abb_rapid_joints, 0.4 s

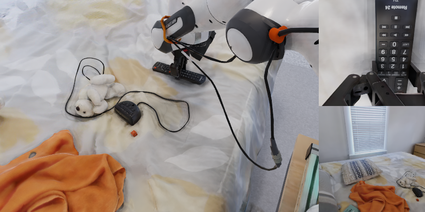R joints -22 59 -16 -80 16 138 -43, 586 -411 11, -3 -4 -100, -1 100 -4, 49. Camera 252 423 840, 30 -59 -75, -89 -46 0
MoveAbsJ [-21.8,59.5,-15.8,-80.4,15.8,137.8,-43.2], vmax, fine, tool0;
g_MoveTo 49.3;

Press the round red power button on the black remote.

MoveAbsJ [-22.8,55.4,-14.4,-82.3,16.9,138.4,-44.9], vmax, fine, tool0;
g_MoveTo 70.3;
